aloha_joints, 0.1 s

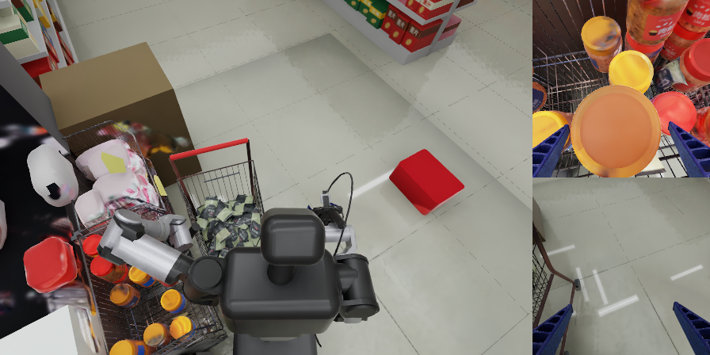R joints 2 -9 0 -120 -13 57 -94, 434 -231 211, 79 10 -60, 13 -99 1, 103. L joints 86 130 45 -126 61 71 -87, 154 509 234, -21 60 -77, 94 34 1, 103. Camera -167 39 1485, 51 -1 -86, -1 -100 0
[1.499, 2.264, 0.779, -2.192, 1.069, 1.245, -1.512, 0.99, 0.041, -0.157, 0.008, -2.090, -0.219, 0.993, -1.648, 1.00]

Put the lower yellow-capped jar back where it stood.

[1.510, 2.280, 0.776, -2.189, 1.063, 1.247, -1.529, 0.71, 0.041, -0.157, 0.008, -2.090, -0.219, 0.993, -1.648, 1.00]
